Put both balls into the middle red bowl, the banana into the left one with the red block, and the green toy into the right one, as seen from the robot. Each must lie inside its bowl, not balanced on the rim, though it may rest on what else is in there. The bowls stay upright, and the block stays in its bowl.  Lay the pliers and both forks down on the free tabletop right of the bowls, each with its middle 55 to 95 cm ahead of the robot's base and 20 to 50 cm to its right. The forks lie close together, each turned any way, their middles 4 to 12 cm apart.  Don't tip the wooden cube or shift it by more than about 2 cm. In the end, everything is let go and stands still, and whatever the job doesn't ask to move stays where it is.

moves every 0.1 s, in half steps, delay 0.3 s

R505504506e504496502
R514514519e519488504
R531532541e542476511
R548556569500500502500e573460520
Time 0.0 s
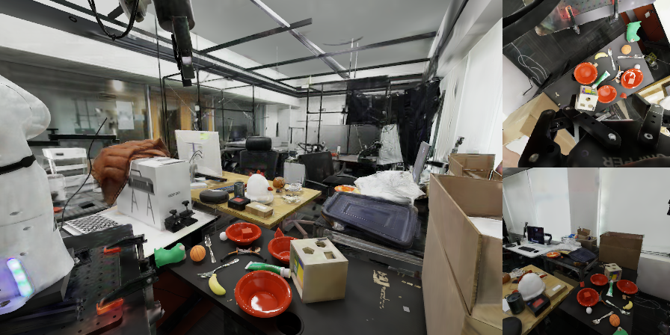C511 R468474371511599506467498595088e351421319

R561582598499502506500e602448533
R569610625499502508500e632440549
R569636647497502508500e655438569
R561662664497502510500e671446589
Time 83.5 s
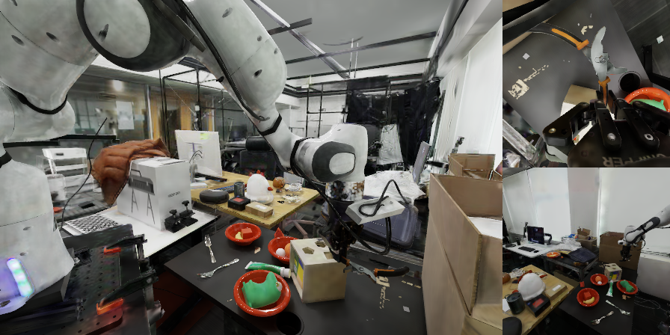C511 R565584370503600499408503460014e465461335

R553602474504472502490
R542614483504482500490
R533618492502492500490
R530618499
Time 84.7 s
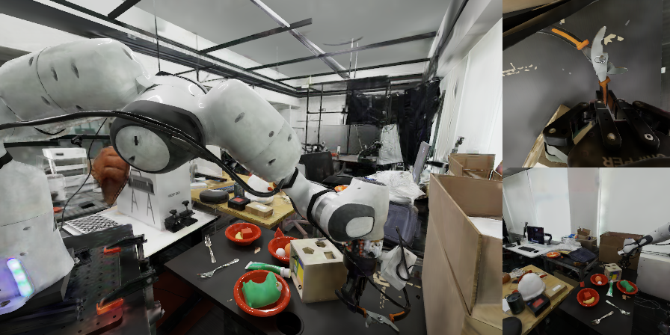C511 R572615363501600501426501433014e471493336

R519544494
R517542494
R515540492
R511540493
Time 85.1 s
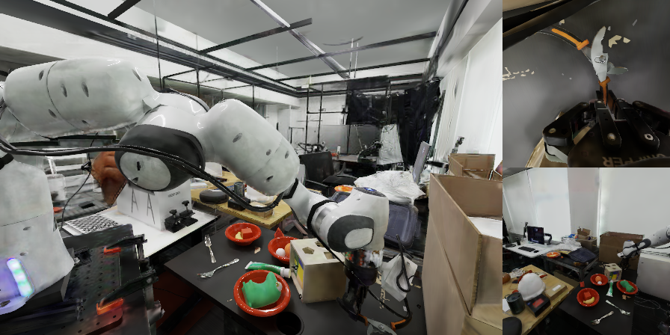C511 R573622363502600501426502433014e470501338

R509536491
R507536491
R507536491
R505534493e478570541
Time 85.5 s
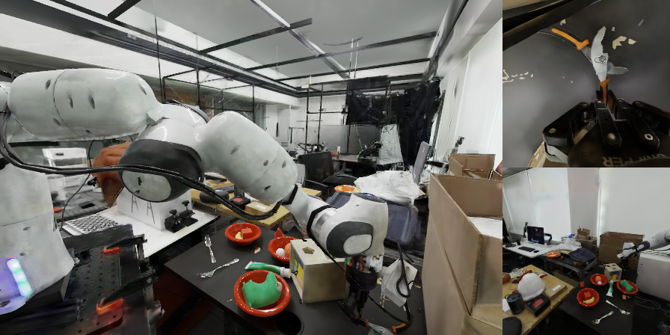C511 R575626363503600501426503433014e469506340

R506530495
R506524497e482554532
R506518499
R504514498
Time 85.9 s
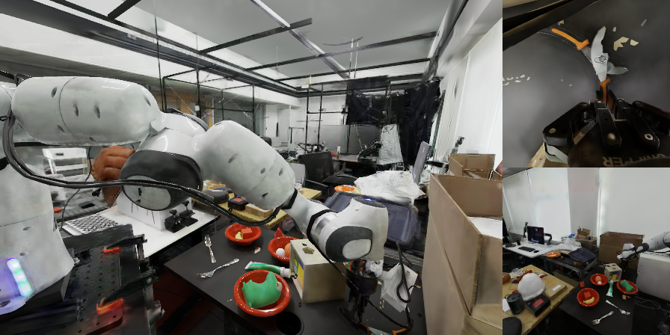C511 R575628362503600501426503433014e468510342

R504514498500504500518
R502514496500504500518
R507510495500502500518
R513500494500502496509
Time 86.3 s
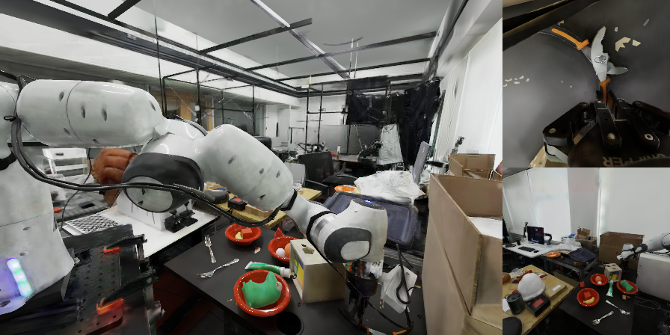C511 R575630363503600500426502433014e468512344

R521490492e495516507
R523484489499504494500e498502502
R519486488
R511490493
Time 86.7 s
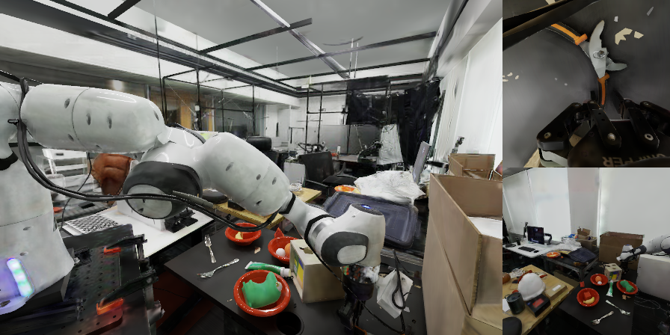C511 R573633364501600500426501433032e466516345

R504496500
hold
hold
hold
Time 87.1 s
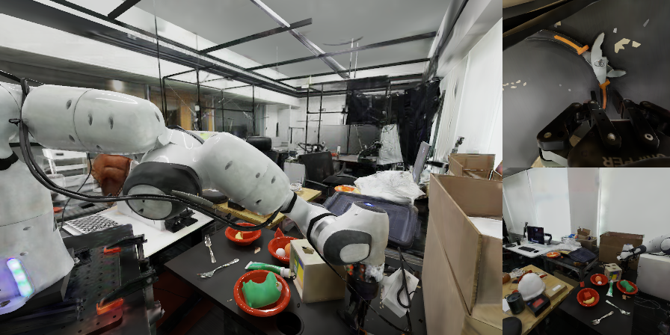C511 R576631362503600500425502434031e466517346

hold
hold
hold
hold
hold
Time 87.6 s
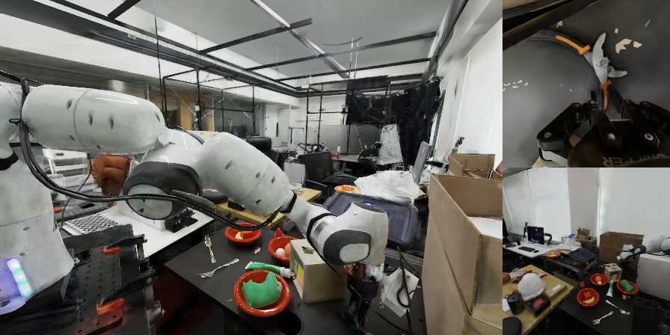C511 R576631362504600500425503434031e466517346

R500496498
R500494498
R500494498
R500494498
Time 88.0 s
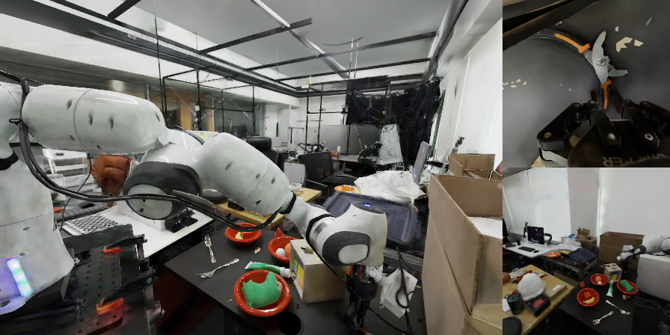C511 R576632362504600500425503434031e466517346

R498496498
hold
R496500498
hold
hold
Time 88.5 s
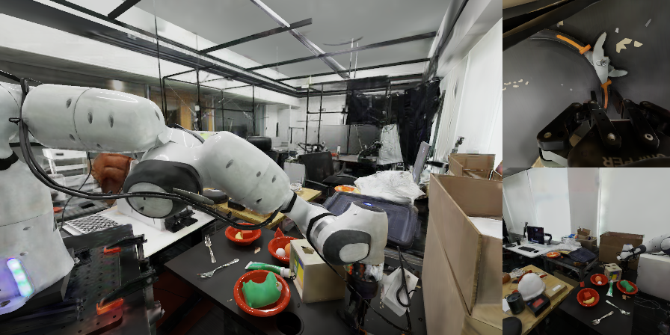C511 R576631362504600500425503434031e466516346

hold
hold
hold
hold
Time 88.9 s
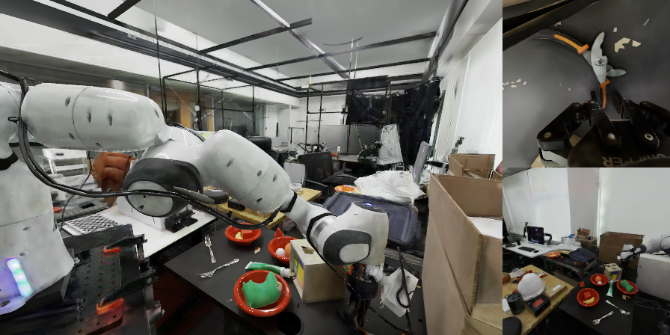C511 R575631362503600500425502434031e467515345

R502482500
R502464500
R502436500
R500416496
R495402494
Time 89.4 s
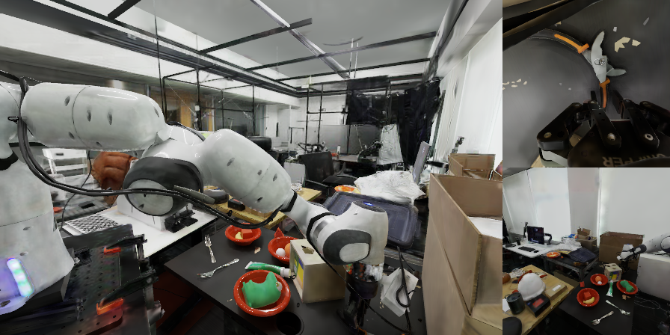C511 R575630362503600500425503434031e467513345

R489396495
R488396497
R484398500
R482400504
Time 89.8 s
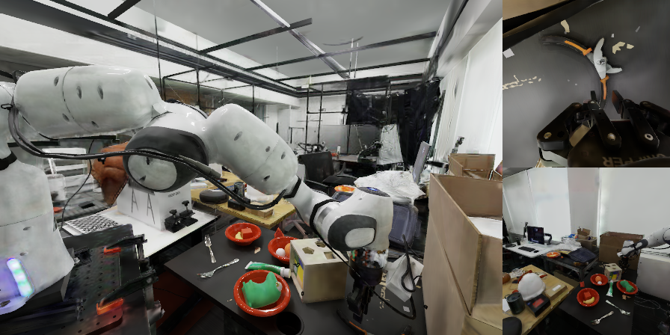C511 R577619362504600501424504435031e470501342

R481400506
R466408518
R453414528500498502500
R434436540500500502500
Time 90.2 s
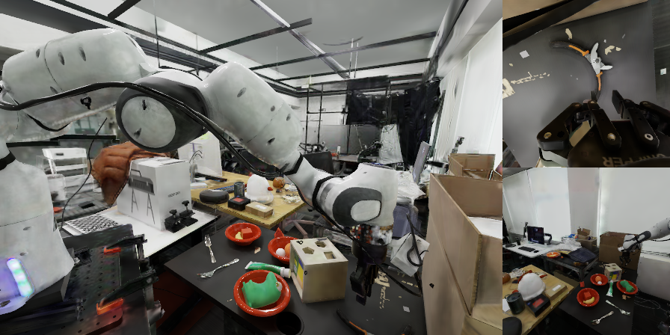C511 R577605361504600500424503435031e471486339

R421456549
R414474556500502500500
R410486557500502498500
R410488557500502498500
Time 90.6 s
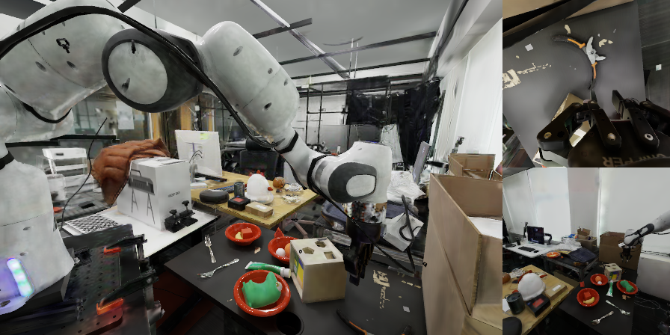C511 R572593364502600500423502436031e469472338

R414488556500502496500e472428519
R416486558500502496500e473432525
R418484560498502496500
R420484559498502496500
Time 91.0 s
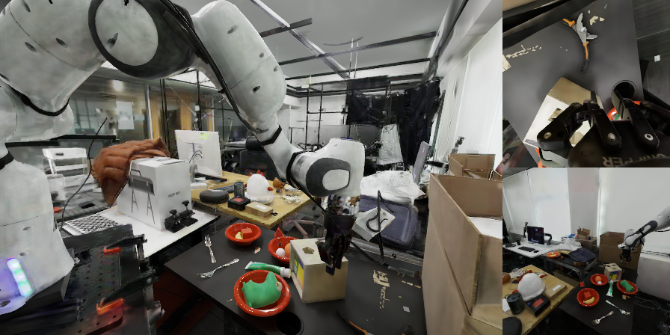C511 R560593371501600501421501438031e466462338

R422482559498502496500
R424484559498504496500
R426484559499504494500
R428484558499502494500
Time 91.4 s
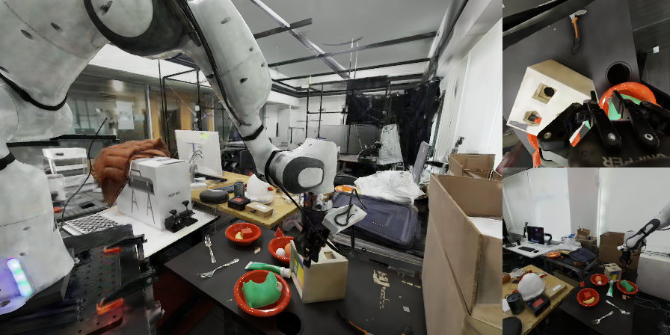C511 R545593379500600501419501441031e463453341

R428484560499502494500
R430484560
R431484562497500494500
R433484562497500494500
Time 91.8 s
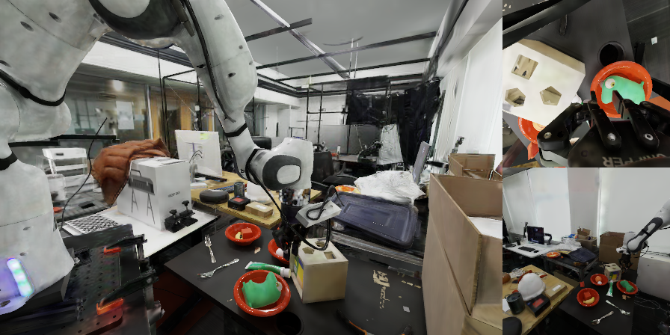C511 R532593386499600501417500444031e459447345

R433484564499500494500
R435486564499500492500
R435486564499500492500
R435486564499500492500
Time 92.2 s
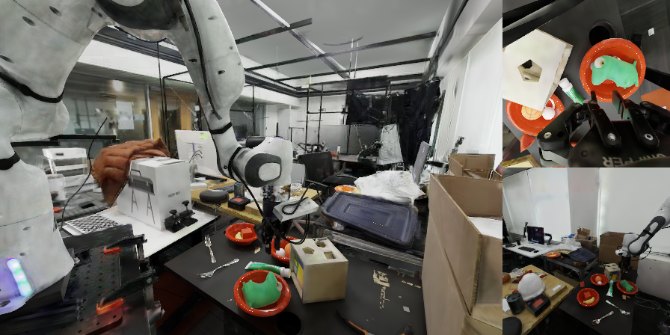C511 R521593393499600501415499447031e456443348

R435486568499500494500
R437488570499500494500
R440490571499500494500
R442494573499500492500
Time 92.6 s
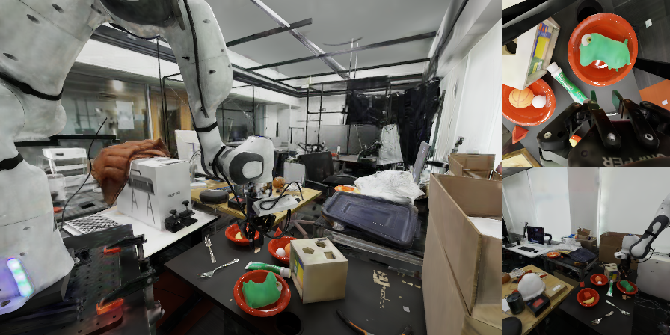C511 R506593401498600500413499451031e452439354

R442496575501500492500
R445500579501498492500
R445502581501498494500
R447506585501498494500
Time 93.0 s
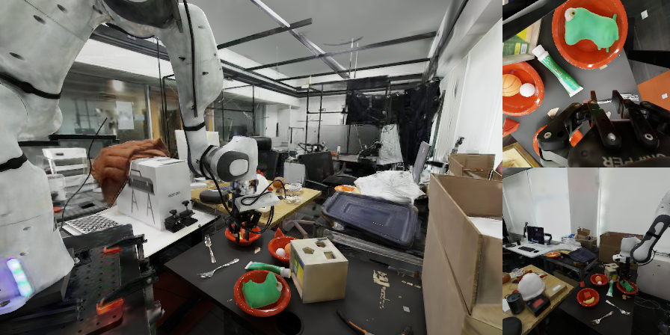C511 R494593409498600500411498454031e448436360

R449510586501500494500
R452514590501500494500
R452520592501498494500
R455526596503498494500
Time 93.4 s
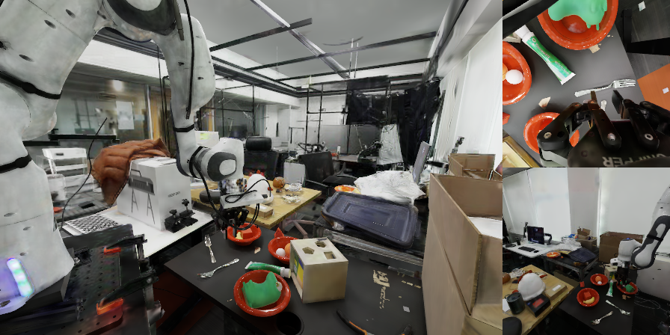C511 R483594417498600499410498457031e445436366

R455534600504498496500
R457540601504498496500
R462546605504500496500
R466550611
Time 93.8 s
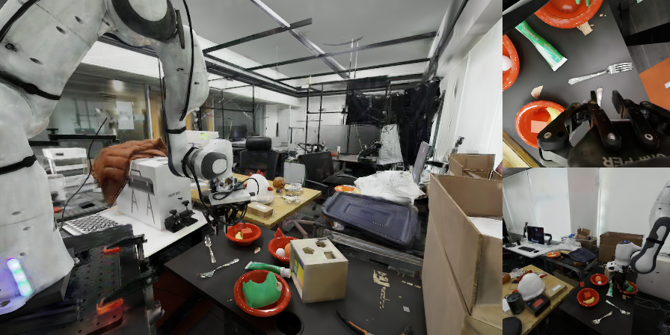C511 R474596426499600499408498460031e441437374

R470552610504500498500
R482544593
R488542586
R491538580
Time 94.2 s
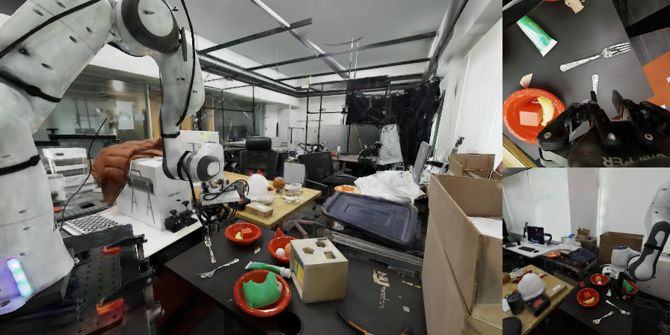C511 R465600435499600498407498463031e439440381

R491534578504498498500
R488532576
R494528567
R495526561
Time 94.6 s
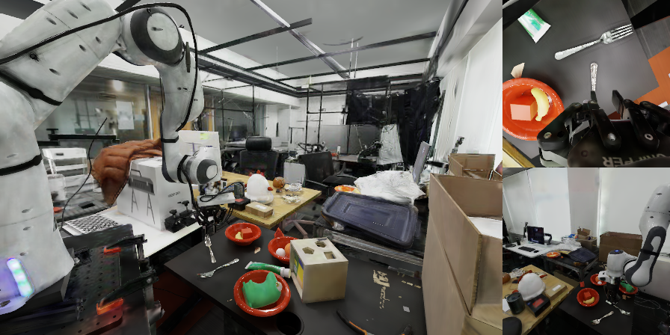C511 R461604442499600499407498464031e438444387

R498524557
R498522557
R497522559504498498500
R495522559
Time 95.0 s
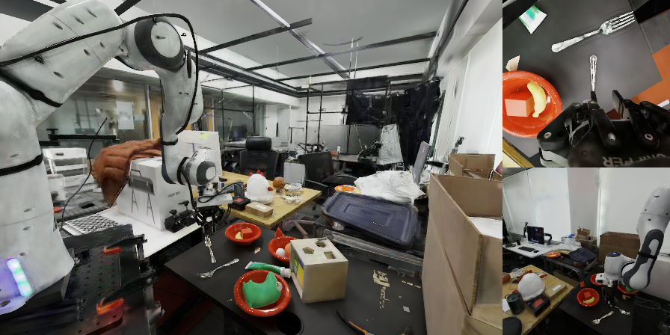C511 R459606446499600499406498465031e438446389

R493524559
R496522553
R499520548502496498500
R503516544502494498500
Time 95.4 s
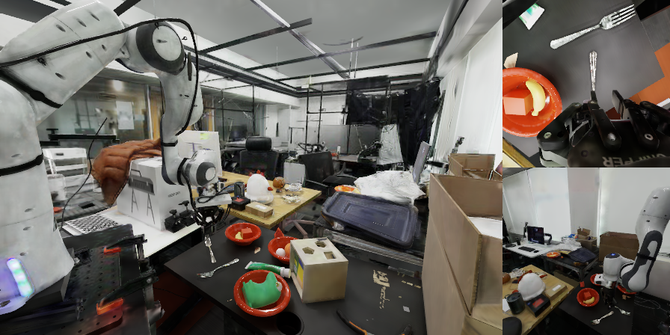C511 R458607448499600499406499466031e437447391

R503514542502494498500
R503514542502494498500
R503514542502494498500
R504514538
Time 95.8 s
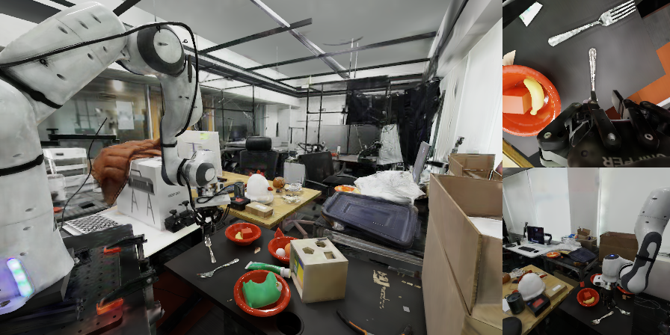C511 R457608449499600499406499466031e437448392

R505510528
R508504515
R509500505
R506496499
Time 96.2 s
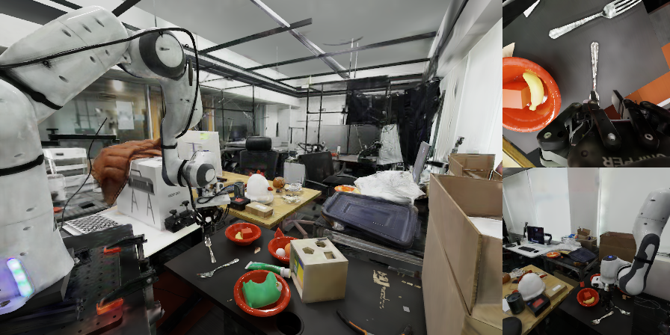C511 R456609453499600500407499464031e436450394

R504494496
R500494496
R498496496
R498496496
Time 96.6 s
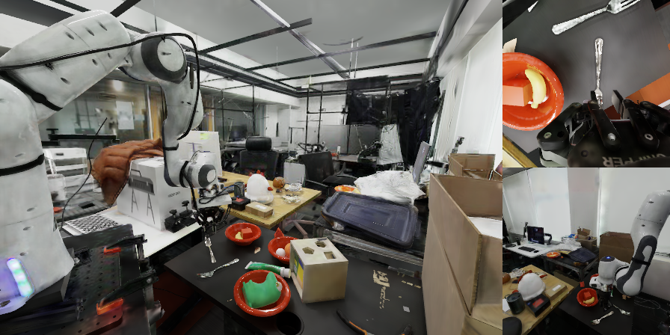C511 R458610455500600500407500464031e436452395

R498494496
R498494496
R498496496
R498496496
R498496496
R498520496
R496544496
R496568496
R498584500
R503578510
R506576517
R506568521506500497500
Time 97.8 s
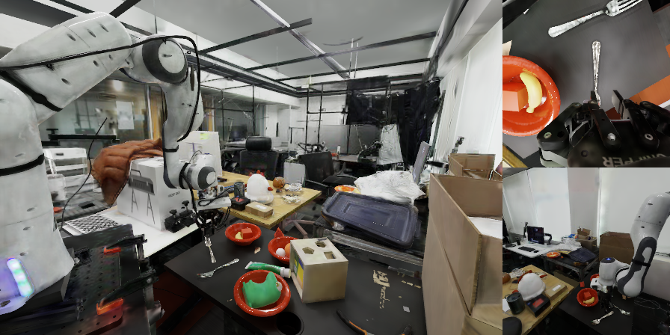C511 R457613453499600498407498464031e437453396

R508556521506500495500
R508552521506500495500
R508546519506500495500
R508538519
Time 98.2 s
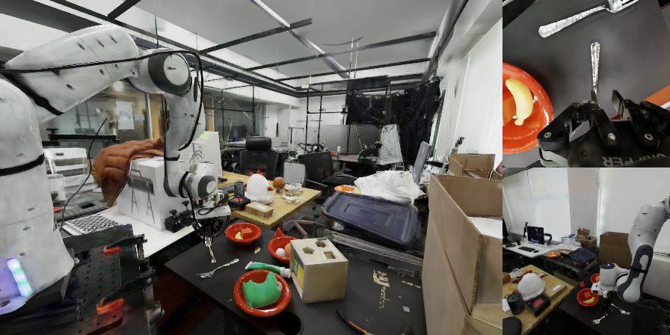C511 R456621452498600498407497464031e438460398

R506536519
R508536517
R506536517
R506538515
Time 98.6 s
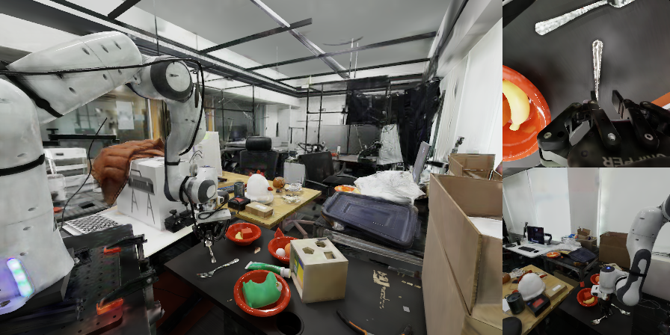C511 R456625452499600498407498464031e438463400

R506538515
R506534515
R506528517
R506524517
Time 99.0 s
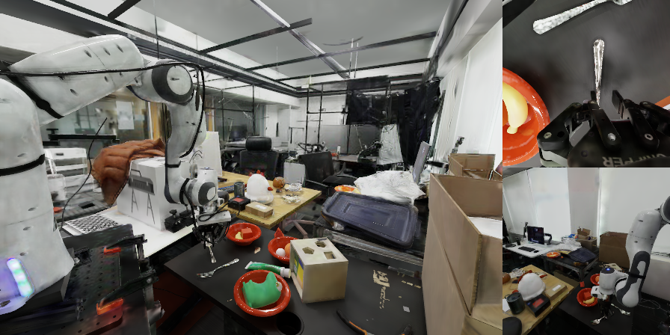C511 R456627452499600498407498464031e439465400

R506520515
R506520515
R506520513
R503518512
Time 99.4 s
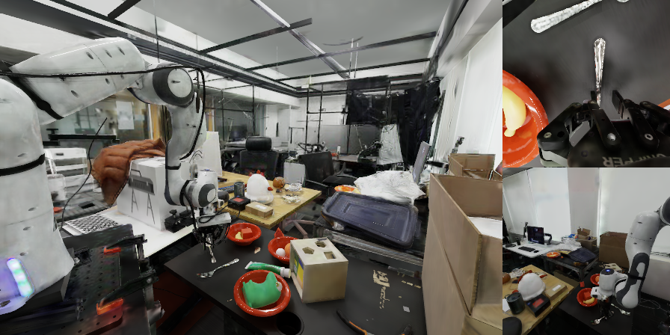C511 R456629453499600498407498464031e439467401

R503514508
R501508506
R502502504
hold
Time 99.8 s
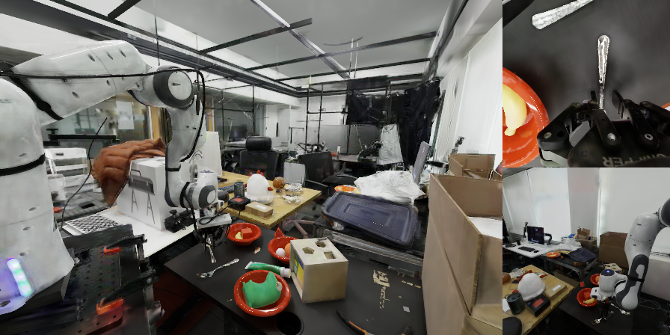C511 R457631454500600500407500463031e438468402

R502496500
R500496498
R500496496
R498496496
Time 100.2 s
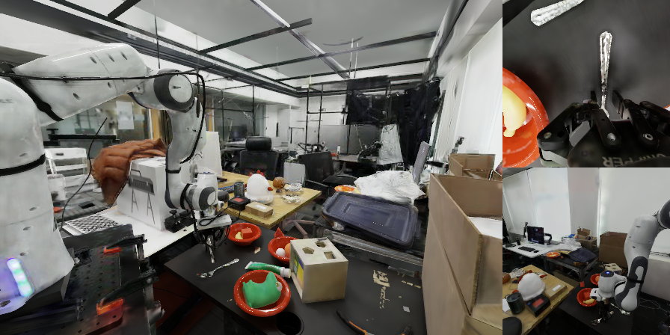C511 R457632455500600500407500464031e438470402

R498496496
R498496496
R498496496
R498496496
R498496496498500500469
R498496496498500500469
R498496496498500500471
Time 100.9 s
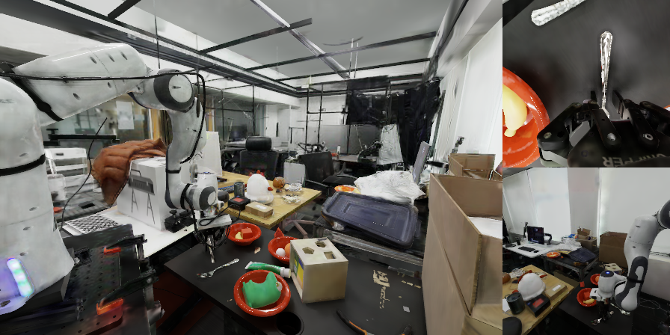C511 R457632455500600501407501464031e438470402

R498496496498500500481
R498496496498500500490
R500496496498500500492
R500496496498500500492
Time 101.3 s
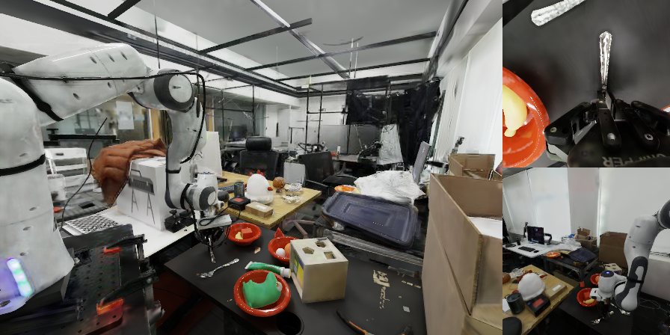C511 R457632455500600501407501464009e438470402

R500496498498500500492
hold
hold
hold
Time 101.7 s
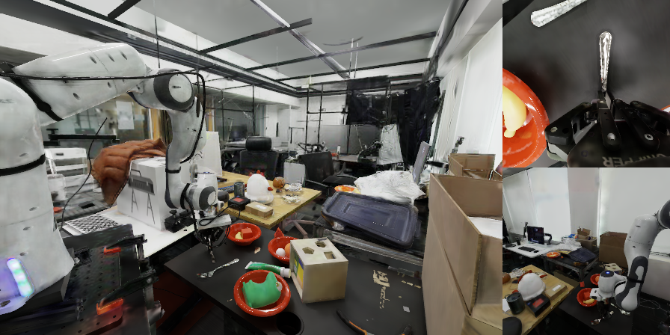C511 R457632454500600500407500464008e438470402

hold
hold
hold
hold
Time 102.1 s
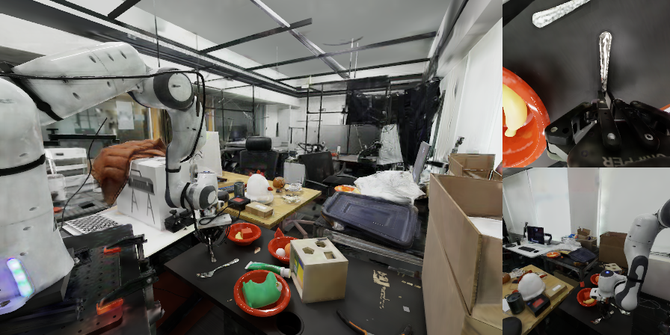C511 R457631454500600499407500464008e438469402

hold
R500484500
R500464500
R500438500
R498416500
R496400498
R493392495
R493390493
R495392491
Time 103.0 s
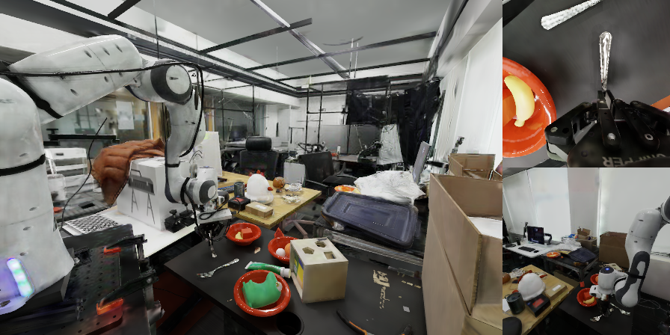C511 R458624455501600499407501464008e437463401

R497394488
R496396486
R504400479503500506492
R509402473503498506492
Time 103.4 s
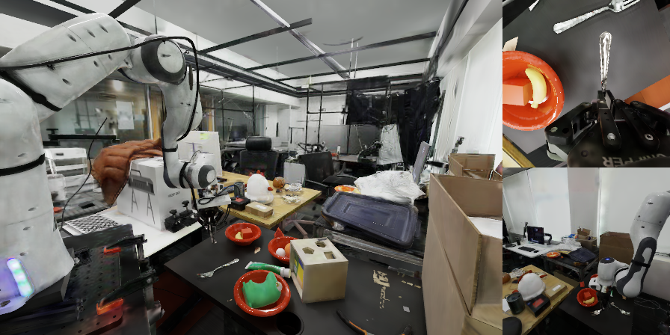C511 R458609456502600499407501464008e435451396

R524412459503494506492
R534422448502492504492
R545442435502492504492
R550460428502490504492
